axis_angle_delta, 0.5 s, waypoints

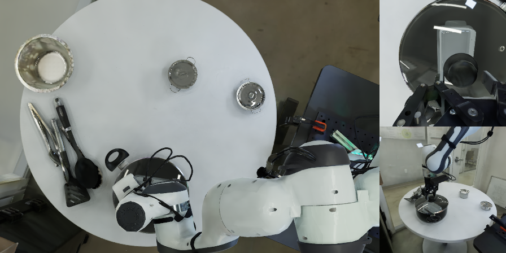R 556 295 151, 0 0 -100, -23 97 0, 66. Camera 486 94 1393, 3 -4 -100, -93 -38 -1

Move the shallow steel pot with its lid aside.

position: -0.7 -1.1 5.4; rotation: -0.38 0.43 -0.82 0.4; gripper: 6.6
